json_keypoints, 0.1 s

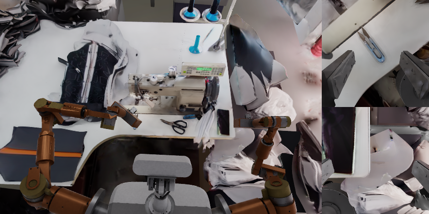R 434 -455 104, 30 0 -96, 0 -100 0, 84. L 437 166 122, 26 -19 -95, -61 -79 -1, 46. Camera -5 9 1235, 42 0 -91, 5 -100 2
{"right": {"points": [398.4, -454.6, 219.0, 433.6, -403.0, 104.1, 434.1, -506.9, 104.6]}, "left": {"points": [406.2, 189.1, 235.6, 417.0, 139.9, 121.8, 457.3, 191.9, 122.2]}}

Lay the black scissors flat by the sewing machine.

{"right": {"points": [398.2, -454.6, 218.9, 433.3, -403.4, 104.1, 433.9, -506.3, 104.5]}, "left": {"points": [401.8, 190.9, 230.1, 411.9, 141.4, 116.3, 452.6, 193.9, 116.5]}}
